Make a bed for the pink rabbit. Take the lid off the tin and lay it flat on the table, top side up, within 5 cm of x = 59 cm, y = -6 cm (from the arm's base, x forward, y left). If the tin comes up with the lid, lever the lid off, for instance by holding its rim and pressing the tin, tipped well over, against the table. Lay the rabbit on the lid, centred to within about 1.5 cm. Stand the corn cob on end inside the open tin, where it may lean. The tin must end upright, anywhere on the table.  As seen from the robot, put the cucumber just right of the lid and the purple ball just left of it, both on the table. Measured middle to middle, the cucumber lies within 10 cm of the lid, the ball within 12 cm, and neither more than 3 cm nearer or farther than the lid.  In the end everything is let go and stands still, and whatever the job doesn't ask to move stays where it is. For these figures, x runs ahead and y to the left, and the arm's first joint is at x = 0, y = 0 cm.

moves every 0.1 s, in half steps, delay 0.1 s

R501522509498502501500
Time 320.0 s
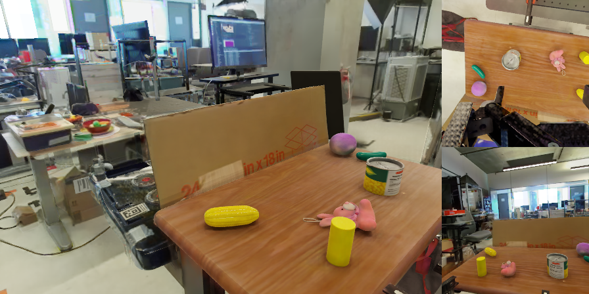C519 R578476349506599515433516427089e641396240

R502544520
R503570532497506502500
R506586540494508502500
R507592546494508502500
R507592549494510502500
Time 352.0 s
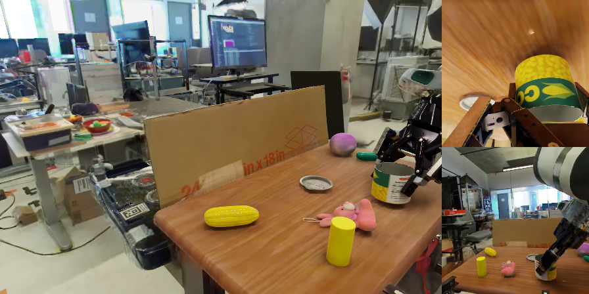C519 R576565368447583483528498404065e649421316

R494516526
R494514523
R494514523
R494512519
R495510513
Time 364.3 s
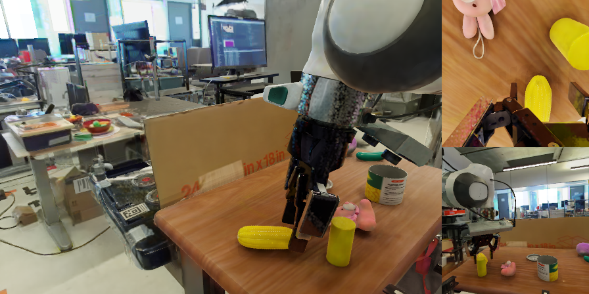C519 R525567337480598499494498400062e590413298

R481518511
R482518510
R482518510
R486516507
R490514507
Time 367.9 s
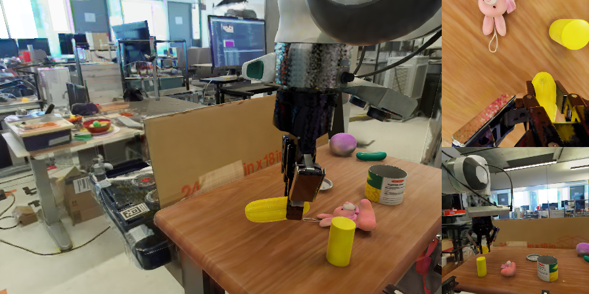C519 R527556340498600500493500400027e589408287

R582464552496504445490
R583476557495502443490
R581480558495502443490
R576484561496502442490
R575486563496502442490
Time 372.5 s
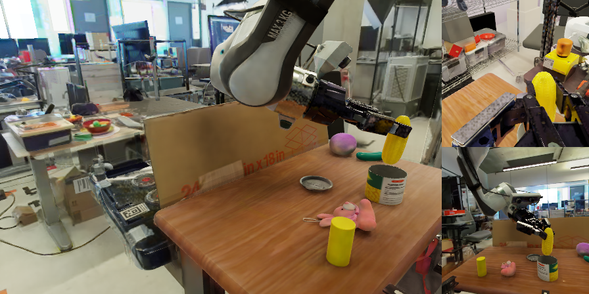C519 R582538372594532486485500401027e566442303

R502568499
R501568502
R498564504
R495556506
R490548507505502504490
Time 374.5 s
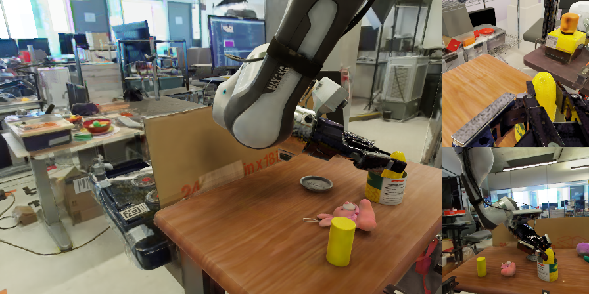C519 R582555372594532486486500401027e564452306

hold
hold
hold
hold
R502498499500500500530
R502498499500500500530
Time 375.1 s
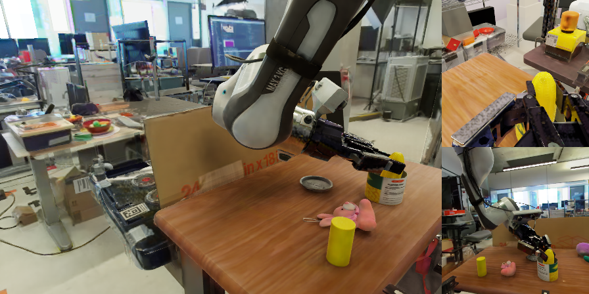C519 R582555372594533486485500401027e564452307

R502498499500500500529
R502498499500500500521
R502498499500500500511
hold
hold
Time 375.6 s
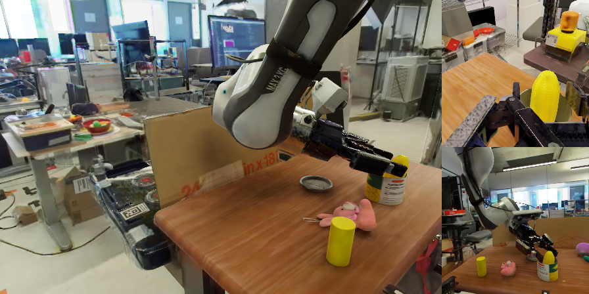C519 R582555372594533486485500401056e565451306

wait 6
R487478502500500507500
R473460504502498513500
R464440518504498527500
R462424526503496539500
R481432540502496549500
R501444548500494553500
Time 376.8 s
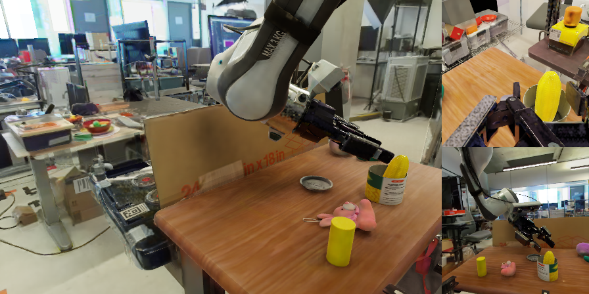C519 R576548376589544489487502401056e567444306

R526464555501496555500
R541482556500494556500
R546492556499494554500
R545496554499492554500
R539496553500492553500
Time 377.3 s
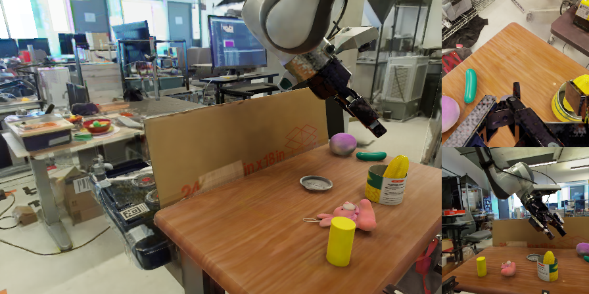C519 R581543392566575494488502401056e582426307

R535494554500490553500
R531494556500490553500
R530494557499490554500
R528494558499488554500
R528494561499488554500
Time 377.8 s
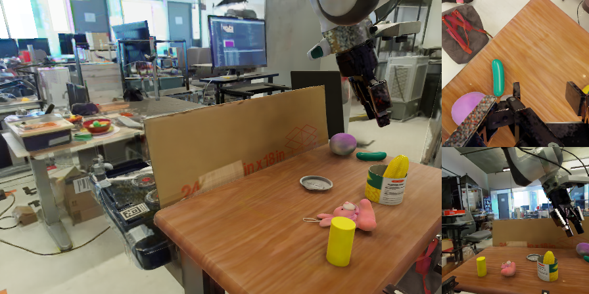C519 R589543405537593498490501401056e596419310

R528502561500488553500
R526512562500488553500
R514512541502488538500
R506530530501488526500
R493544522501488519500
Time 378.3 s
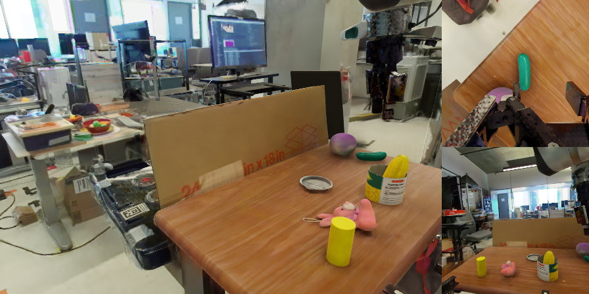C519 R596543416509600500491501400056e608418314

R485554517500488517500
R490556517497490514500
R497546517498492511500
R497538517500492507500
R493532517501492504500
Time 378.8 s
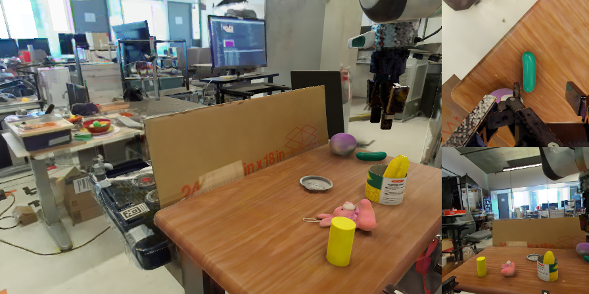C519 R596550417502600500492500400056e610420318

R489530515499492503500
R487530514499492503500
R490530514499492503500
R491530516499492503500
R493526515499492503500
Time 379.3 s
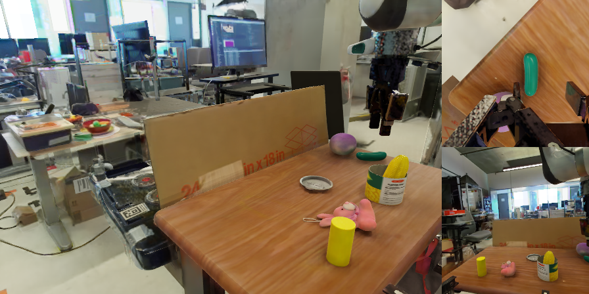C519 R596553417501600500493500400056e610422319

R491522516499492503500
R491516516499492503500
R491512516499492503500
R493512515499492503500
R492512513499492503500
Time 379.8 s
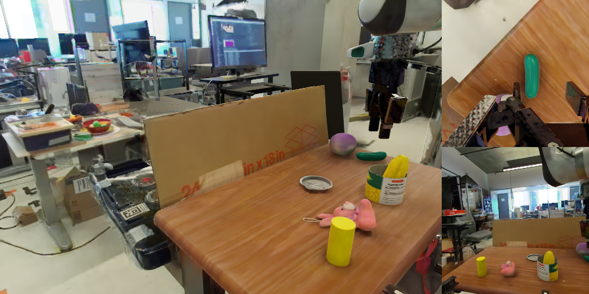C519 R595555417501600500493500400056e610423320

R494512512499494503500
R496510508
R498504504
hold
hold
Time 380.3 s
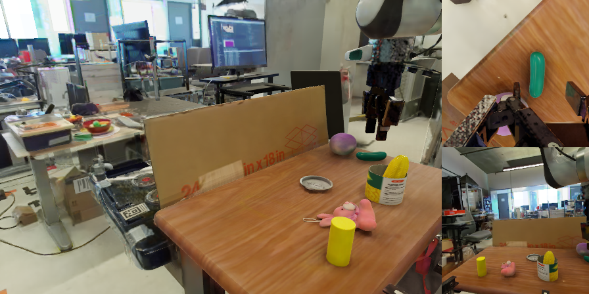C519 R595557419500600500496500400056e610425321

R499496498
R501498497
R502498496
R502498496
R502498496
R502498496
R502498496
R501498494
R501520494
R501538494
R499544496
R499550498
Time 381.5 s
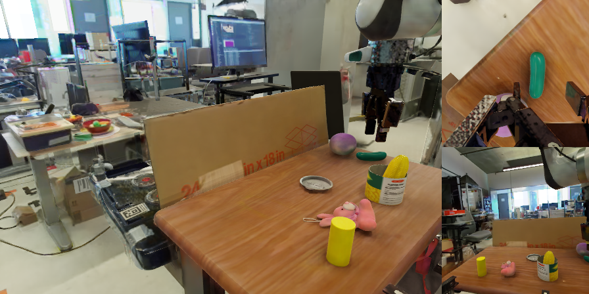C519 R595559418500600499496499400056e610426322

R498546504
R497542507
R497536509503502501500
R498530511
R496522512
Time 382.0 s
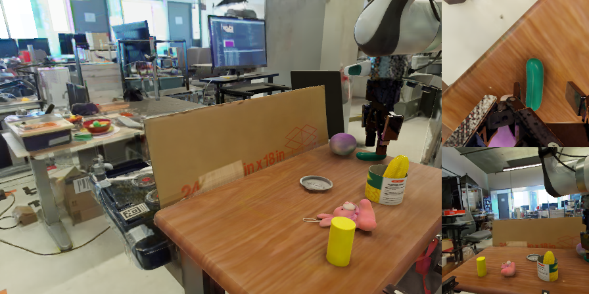C519 R595566417500600498496498400056e610429324

R496520515
R496522515
R495524513
R495522513
R495518513
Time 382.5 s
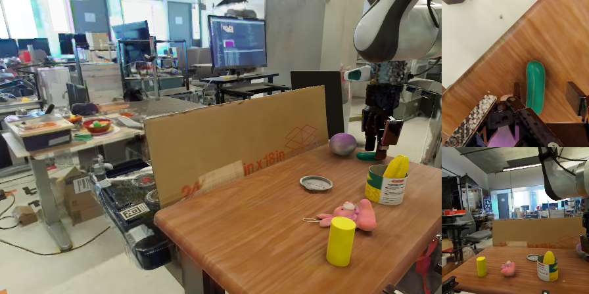C519 R595568417500600498496498400056e609431325

R496514515
R496510515
R496508515
R495508513
R495508513
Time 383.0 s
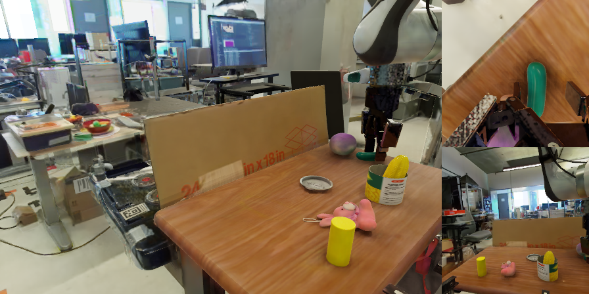C519 R595569417500600499496499400056e609431326

R497508509
R497506507
R499504503
R499500503
hold
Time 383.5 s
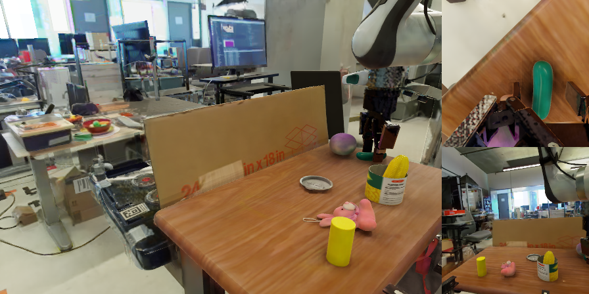C519 R595570419500600500496500400056e609433326

hold
hold
hold
hold
R501498497500500500460
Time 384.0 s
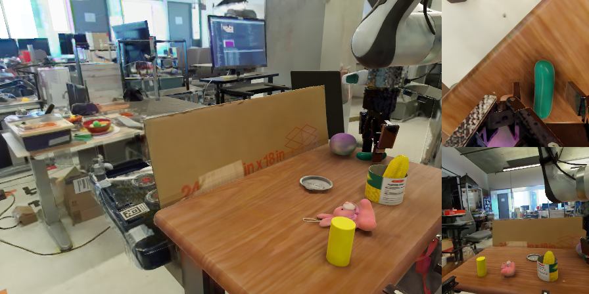C519 R594570419500600500495500400056e609433326

R501498497500500500460
R501498497500500500460
R501498497500500500460
R501498497500500500467
R501498497500500500477
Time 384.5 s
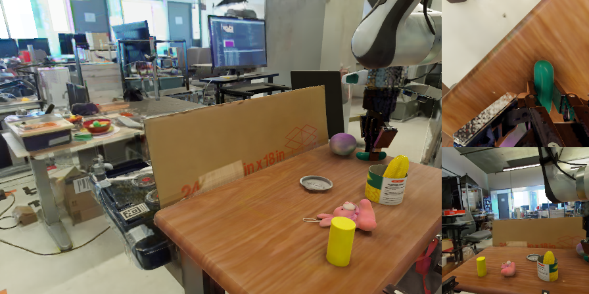C519 R594570419500600500495500400018e609432326

R501498497500500500482
R501498497500500500482
R501498497500500500482
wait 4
R498476494
R495454493500504500490
R474446477500518500490
R455444456497532499490
R436458435496544498490
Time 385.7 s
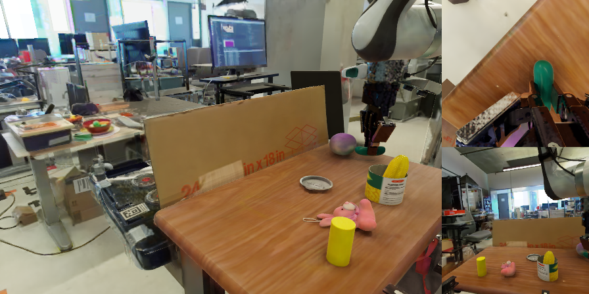C519 R592565419499600502487502401018e608429324

R424472426496550498490
R425482423496552498490
R430486427498554497490
R436486432499554498490
R438484438501556497490
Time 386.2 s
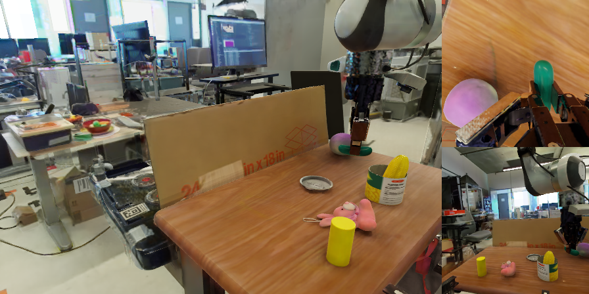C519 R577562407499600499459499409018e602424318

R460486457502540499490
R464494462502536499490
R470500467502534499490
R475504471502530499490
R484516480502520499490
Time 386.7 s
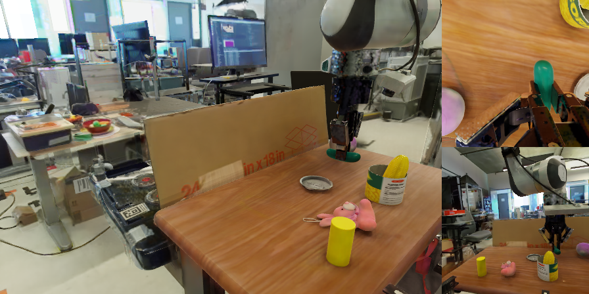C519 R566562398499600499435499424018e597421313

R493522490502510499490
R502526499502506499490
R505528504
R503528508
R501524509
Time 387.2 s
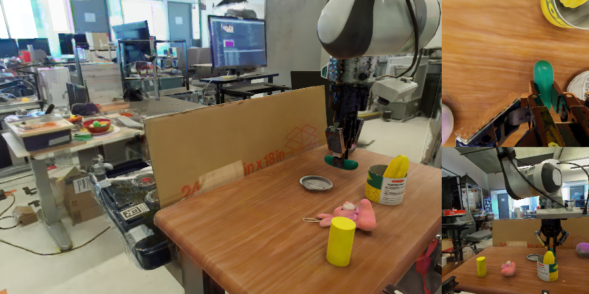C519 R565565395499600499432499427018e595422312

R500524510
R500524510
R498526511
R498524511
R496518512
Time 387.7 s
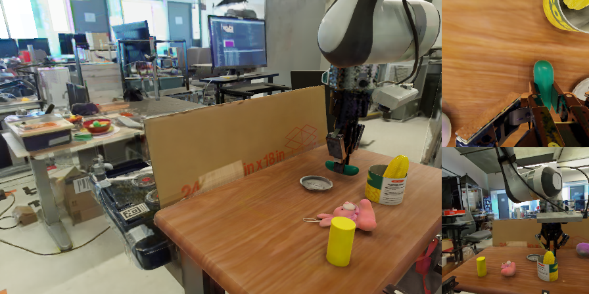C519 R566568395499600499431499427018e594423313

R495514511
R494510512
R494508512
R494508512
R494508512
R495506511
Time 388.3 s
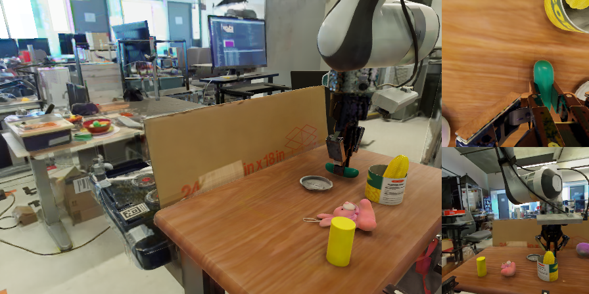C519 R566569395499600499431499428018e594424314

R496506508
R499502506
hold
R504498502
R504498499
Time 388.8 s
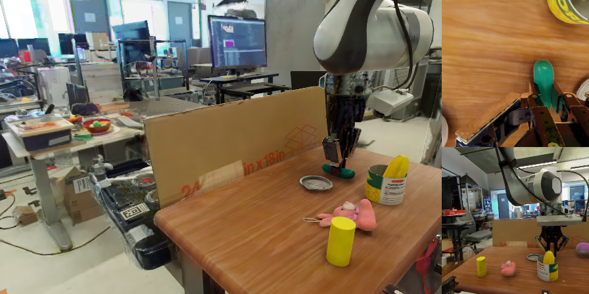C519 R565570397499600500431500428018e593425315

R503498498
R502498496
R502498496
R502498496
R502498496
R502498496
R502498496499500498523
R502498496499500498523
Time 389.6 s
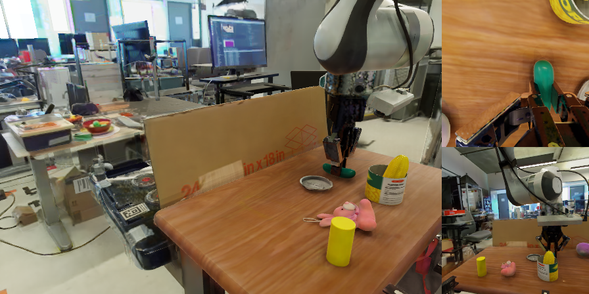C519 R565570397500600500431500427018e593425315

R501498497499500498522
R499500496499500498513
R502500496
R502500496
hold
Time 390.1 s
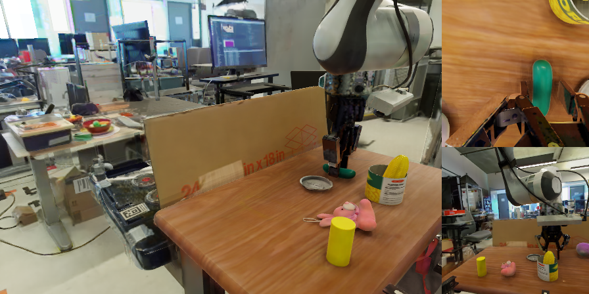C519 R565570397500600500431500427040e593425314

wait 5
R502476503
R503454505500504500500
R513440530500516500540
R524434552500526500540
R524446552500526500540
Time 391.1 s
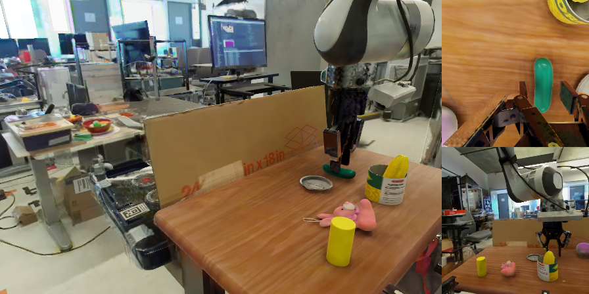C519 R567564399500600500427500431053e594424313

R527460564500530500536
R528472573501536502527
R522482567501534502517
R525488578499536503508
R525492585499540503500
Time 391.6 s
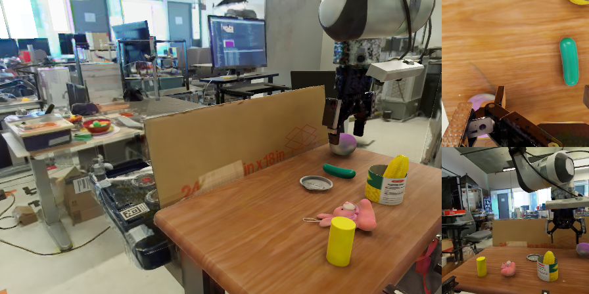C519 R574556409501600500415501447088e596423314

R519496580499536503500
R517498581499534503500
R512500574499532503500
R511502568499528503500
R509504562499524503500
